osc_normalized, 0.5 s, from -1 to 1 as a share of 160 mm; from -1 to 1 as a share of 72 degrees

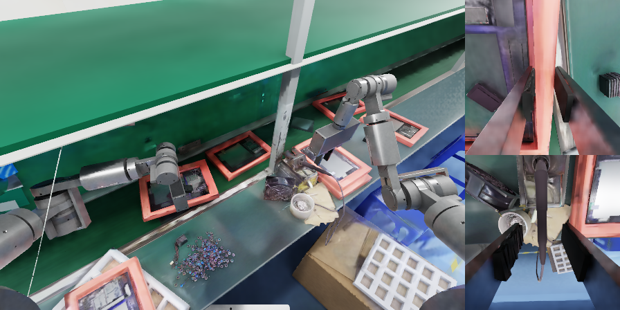R 628 -342 229, 3 2 -100, 51 -86 0, 40. L 533 197 70, 0 0 -100, -93 -36 0, 18. Base. Camera 61 0 842, 69 0 -72, 0 -100 1

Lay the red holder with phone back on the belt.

[0.000, 0.000, 0.000, 0.000, 0.000, 0.000, 0.16, 0.101, 0.139, -0.207, -0.002, 0.000, 0.166, 1.00, 0.000, 0.000, 0.000]
